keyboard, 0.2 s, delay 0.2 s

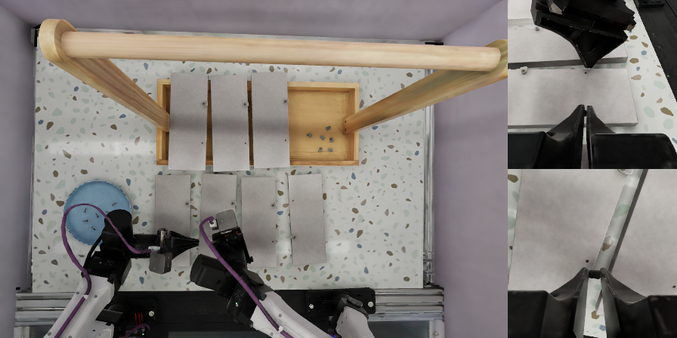R -9 850 -189, -11 89 44, 96 -2 27, 13. L -109 827 -185, 98 18 -6, -5 -3 -100, 4. Camera 900, 5 100 1, 100 -5 0

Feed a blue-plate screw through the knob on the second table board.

R> a2 r4 x5 L> x4
